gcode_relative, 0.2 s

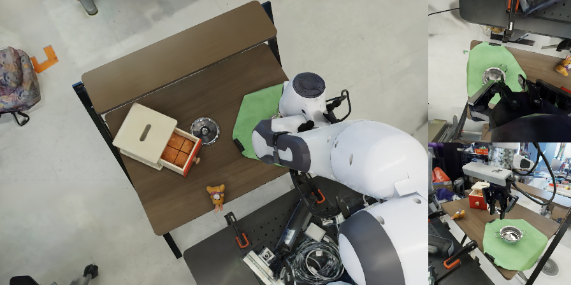R 485 -91 127, -3 1 -100, -20 98 1, 43. Camera 279 238 1197, 25 -13 -96, -45 -89 0

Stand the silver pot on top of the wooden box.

G91 G1 X6.1 Y1.7 Z-9.7 A-0.1 B0.0 C0.4 S44.1
